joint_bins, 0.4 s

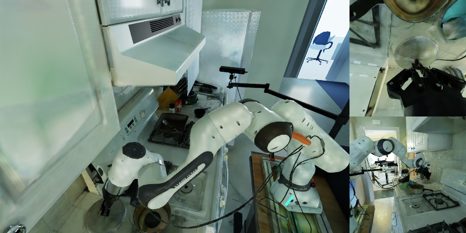R joints 30 48 -3 -75 -3 151 12, 765 391 127, 44 17 -88, -34 94 1, 21. Camera 392 683 803, 23 -81 -54, -96 -27 0

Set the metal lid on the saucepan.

133 88 124 59 122 166 136 0
